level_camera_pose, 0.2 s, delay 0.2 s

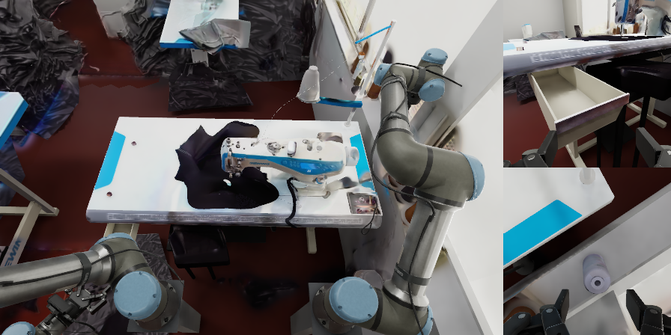R 655 933 859, 0 100 0, 51 1 86, 67. L -536 1145 230, 50 26 83, 86 0 -52, 88. Camera 1083, 2 84 54, 100 -2 0
R664733465500600500551501586067 L366786307550526583586500448088

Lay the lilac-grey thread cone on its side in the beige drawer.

R664735465500600500551500586067 L366786306
